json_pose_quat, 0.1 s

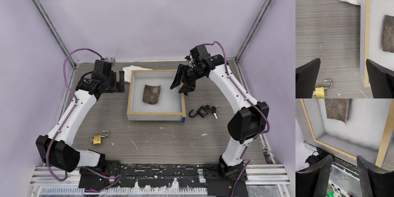R 340 -73 226, 22 56 -80, -4 -81 -58, 49. L 340 240 236, 70 0 -71, 0 -100 0, 86. Camera -167 8 939, 53 7 -85, 4 -100 -5
{"right": {"position": [0.340, -0.073, 0.226], "rotation": [0.302, -0.947, 0.053, -0.097], "gripper": 0.049}, "left": {"position": [0.340, 0.240, 0.236], "rotation": [0.001, -0.925, -0.001, -0.379], "gripper": 0.086}}

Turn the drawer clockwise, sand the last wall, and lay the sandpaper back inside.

{"right": {"position": [0.328, -0.080, 0.239], "rotation": [0.301, -0.947, 0.054, -0.098], "gripper": 0.050}, "left": {"rotation": [0.000, -0.925, -0.001, -0.379]}}
